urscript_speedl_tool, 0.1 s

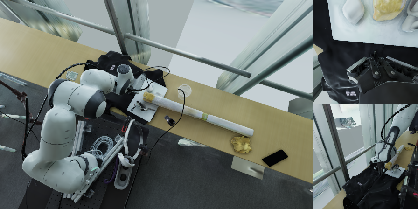R -192 1232 458, -1 100 0, -37 -1 -93, 15. Camera 1270, 0 96 26, 100 0 0

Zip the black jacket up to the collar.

speedl(in_tool([-0.118, -0.003, 0.000, 0.00, 0.00, 0.00]), a=5)
rq_move(255)
